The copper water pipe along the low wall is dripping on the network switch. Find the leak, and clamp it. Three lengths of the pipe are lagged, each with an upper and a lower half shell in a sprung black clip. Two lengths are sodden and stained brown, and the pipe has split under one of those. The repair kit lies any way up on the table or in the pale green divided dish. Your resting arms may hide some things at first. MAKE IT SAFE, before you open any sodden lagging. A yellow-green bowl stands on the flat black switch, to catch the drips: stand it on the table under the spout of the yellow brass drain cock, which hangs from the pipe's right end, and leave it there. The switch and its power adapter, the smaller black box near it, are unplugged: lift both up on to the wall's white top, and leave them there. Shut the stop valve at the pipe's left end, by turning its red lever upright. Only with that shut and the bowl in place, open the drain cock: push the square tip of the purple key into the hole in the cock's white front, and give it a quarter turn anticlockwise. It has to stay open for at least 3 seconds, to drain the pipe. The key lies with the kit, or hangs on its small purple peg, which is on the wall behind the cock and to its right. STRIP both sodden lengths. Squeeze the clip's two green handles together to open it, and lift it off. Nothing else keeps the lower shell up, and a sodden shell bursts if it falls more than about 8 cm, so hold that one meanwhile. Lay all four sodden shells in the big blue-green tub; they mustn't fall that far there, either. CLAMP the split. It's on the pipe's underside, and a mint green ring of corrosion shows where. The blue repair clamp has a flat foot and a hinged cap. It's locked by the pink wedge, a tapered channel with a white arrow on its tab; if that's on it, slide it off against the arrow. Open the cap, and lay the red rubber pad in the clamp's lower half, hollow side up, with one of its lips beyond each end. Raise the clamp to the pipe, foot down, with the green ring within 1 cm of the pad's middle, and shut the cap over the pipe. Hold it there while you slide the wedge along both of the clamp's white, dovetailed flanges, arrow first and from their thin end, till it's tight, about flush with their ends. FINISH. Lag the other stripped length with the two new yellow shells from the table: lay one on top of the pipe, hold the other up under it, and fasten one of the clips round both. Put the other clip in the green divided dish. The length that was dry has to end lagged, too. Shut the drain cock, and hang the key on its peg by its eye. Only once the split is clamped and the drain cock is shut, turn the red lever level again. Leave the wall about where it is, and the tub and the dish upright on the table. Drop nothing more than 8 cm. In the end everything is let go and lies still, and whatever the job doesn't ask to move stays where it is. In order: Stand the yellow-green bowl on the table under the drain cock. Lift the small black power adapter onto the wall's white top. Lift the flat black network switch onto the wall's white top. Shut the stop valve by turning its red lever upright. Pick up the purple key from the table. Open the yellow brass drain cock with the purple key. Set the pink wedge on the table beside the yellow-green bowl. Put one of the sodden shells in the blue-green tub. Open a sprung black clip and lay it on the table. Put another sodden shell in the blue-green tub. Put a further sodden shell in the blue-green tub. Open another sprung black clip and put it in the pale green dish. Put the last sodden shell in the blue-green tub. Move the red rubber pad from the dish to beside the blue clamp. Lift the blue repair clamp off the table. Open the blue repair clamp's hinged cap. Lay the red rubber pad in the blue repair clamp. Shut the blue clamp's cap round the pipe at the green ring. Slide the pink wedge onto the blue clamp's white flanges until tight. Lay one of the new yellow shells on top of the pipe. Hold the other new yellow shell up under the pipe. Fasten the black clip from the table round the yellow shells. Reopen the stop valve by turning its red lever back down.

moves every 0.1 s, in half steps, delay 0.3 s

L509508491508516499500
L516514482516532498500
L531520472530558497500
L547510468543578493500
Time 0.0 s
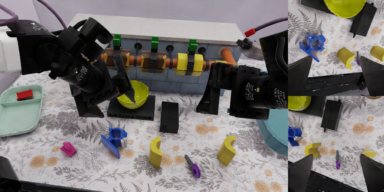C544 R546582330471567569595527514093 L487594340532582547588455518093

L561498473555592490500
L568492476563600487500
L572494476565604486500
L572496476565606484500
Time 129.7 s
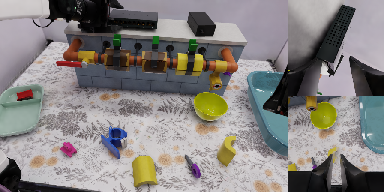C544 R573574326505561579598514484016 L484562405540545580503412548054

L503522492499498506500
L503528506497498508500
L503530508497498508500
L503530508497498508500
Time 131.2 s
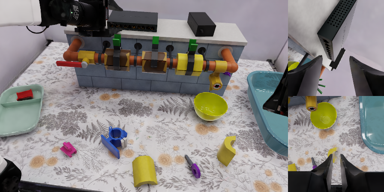C544 R573574326505561579598513484016 L484561399540543581502411546054

L490424487504500500500
L478426466502498502500
L468432445
L447446407510494503500
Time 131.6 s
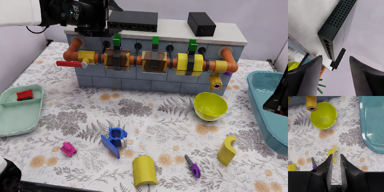C544 R573574326505561579598513484016 L484561399540543581503411546054

L434452385521490504500
L424470368525486505516
L418478366529484505516
L420496378530480503511
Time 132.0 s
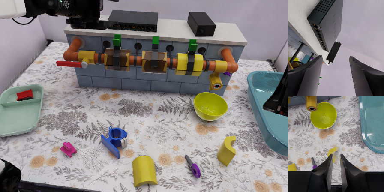C544 R573574326505561579598513484016 L480552391539541582504410543054

L423510390532480502500
L428528414530478503500
L432538431530478501500
L439548459528476501500
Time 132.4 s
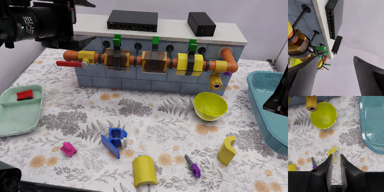C544 R573574326505561579598513484016 L468551369532530590503405531069

L443554474526476499500
L451552494524478499500
L456546505524480497500
L461536515522482497500
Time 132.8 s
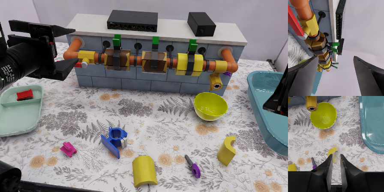C544 R573573326505561579598513484016 L459561357524519595502402519069

L466526518522484497500
L472510517522486495500
L476504517522488495500
L478502517520490496500
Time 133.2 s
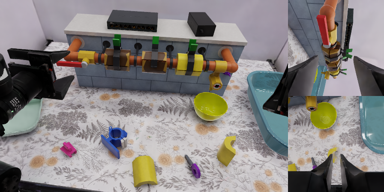C544 R573573326505561579598513484016 L453573356516513598502401513069

L478502517518490496500
L482498514516492496500
L485492512516494496500
L487484510514494496500
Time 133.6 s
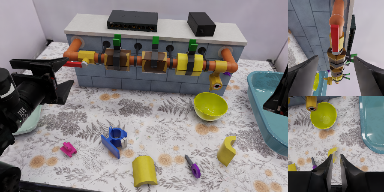C544 R573573326505561579598513484016 L451579358511508599501400508069

L489480505512494497500
L490478503510496499500
L490484503508496499500
L492490501
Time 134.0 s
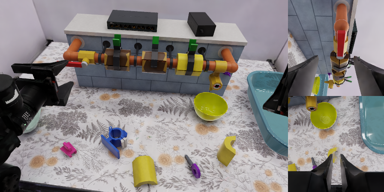C544 R573573326505561579598513484016 L450581360509504599500400504069

L492492501
L492496501
L494498501
hold
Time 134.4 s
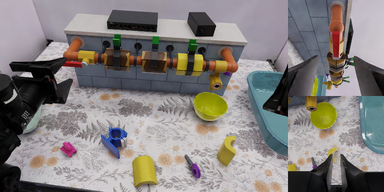C544 R573573326505561579598513484016 L450579360509501600500400501069

hold
hold
L505482509504502498500
L508464517508504497500
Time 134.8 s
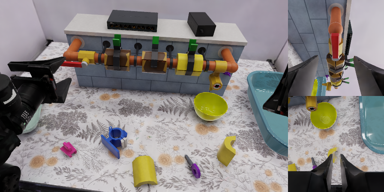C544 R573573326505561579598513484016 L449579360508501600500400501069

L509464523508504497500
L509460525508504497500
L511456525512504497500
L511456523512506497500
L511460525512506497500
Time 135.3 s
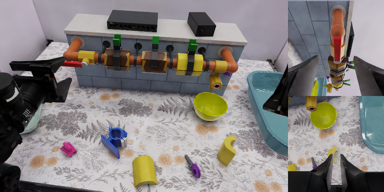C544 R573573326505561579598513484016 L448580362507502600500400502069

L509460525512504497500
L511460525512506497500
L511456525512506497500
L511456525512506497500
